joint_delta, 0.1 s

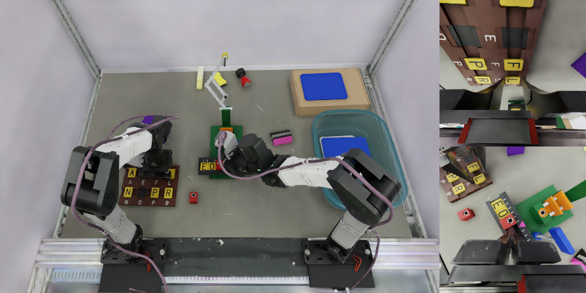R joints 48 95 44 16 -8 -8, 268 24 62, 42 70 -58, 86 -51 1, 0. L joints -15 95 55 -51 -7 -106, 262 224 25, 0 13 -99, 100 2 1, 46. Camera -167 8 959, 49 4 -87, 1 -100 -4

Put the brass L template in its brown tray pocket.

R518521522502512512500 L500489517470495505504
